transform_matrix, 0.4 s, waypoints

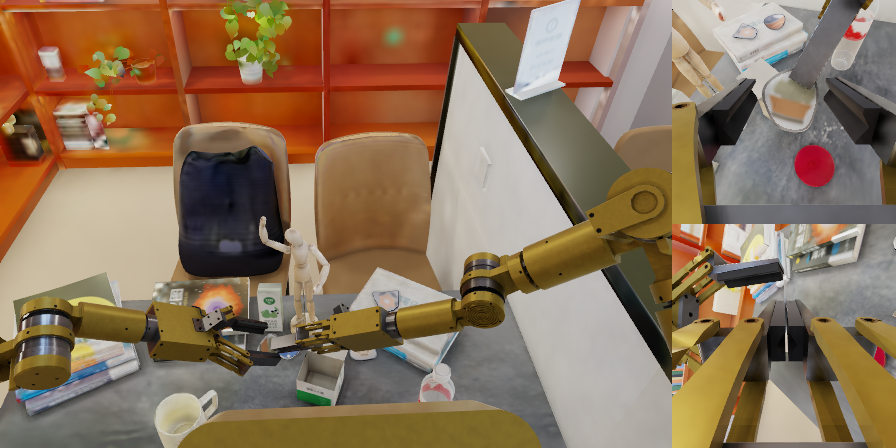R 461 76 239, 25 82 -52, 23 -57 -79, 1. L 467 101 235, 29 -74 -60, -94 -35 -2, 61. Camera -111 15 1014, 76 -4 -65, -5 -100 1
right matrix: 0.942 0.226 0.248 0.461 -0.080 -0.567 0.820 0.076 0.326 -0.792 -0.516 0.239; gripper: 0.001
left matrix: 0.193 -0.936 0.293 0.467 -0.572 -0.350 -0.742 0.101 0.797 -0.025 -0.604 0.235; gripper: 0.061

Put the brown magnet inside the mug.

right matrix: 0.943 0.226 0.245 0.455 -0.075 -0.572 0.817 0.066 0.325 -0.789 -0.522 0.240; gripper: 0.000
left matrix: 0.193 -0.937 0.293 0.466 -0.572 -0.350 -0.742 0.102 0.798 -0.024 -0.603 0.236
